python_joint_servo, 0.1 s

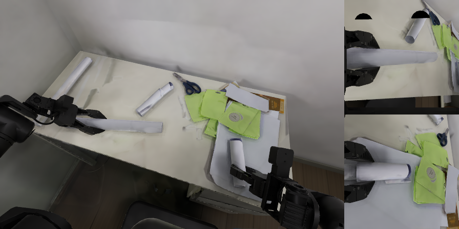R joints -2 -70 18 -141 -117 35 -55, 351 -173 41, 44 28 -85, 21 -96 -21, 46. L joints 33 69 28 -94 21 -5 -70, 371 413 35, 28 -59 -76, -96 -24 -17, 44. Camera 143 28 701, 48 14 -87, 29 -96 0
right.servo_j([-0.038, -1.220, 0.307, -2.467, -2.050, 0.616, -0.964])
right.gripper.move(0.046)
left.servo_j([0.569, 1.202, 0.483, -1.640, 0.373, -0.092, -1.228])
left.gripper.move(0.044)

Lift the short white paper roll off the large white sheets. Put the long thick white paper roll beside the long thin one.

right.servo_j([-0.119, -1.237, 0.284, -2.491, -2.176, 0.638, -1.034])
right.gripper.move(0.042)
left.servo_j([0.608, 1.175, 0.631, -1.724, 0.376, 0.007, -1.294])
left.gripper.move(0.040)
